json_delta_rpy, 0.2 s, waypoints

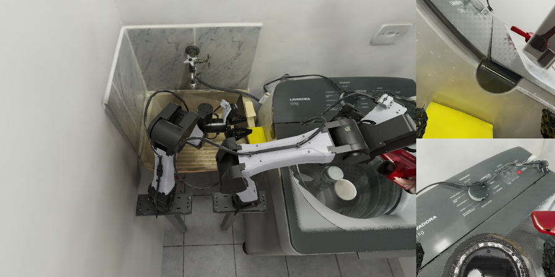R 134 -447 571, 69 -56 -45, -65 -76 -6, 93. L 276 -182 321, 4 -100 -7, -90 -6 43, 90. Camera -184 -5 1088, 47 -3 -88, -3 -100 1

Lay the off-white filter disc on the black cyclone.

{"right": {"position": {"x": -10.5, "y": 3.8, "z": 12.4}, "rotation": {"roll": 3.4, "pitch": 2.8, "yaw": 0.0}, "grip": 1.00}, "left": {"position": {"x": 0.0, "y": 0.1, "z": 0.0}, "grip": 0.96}}
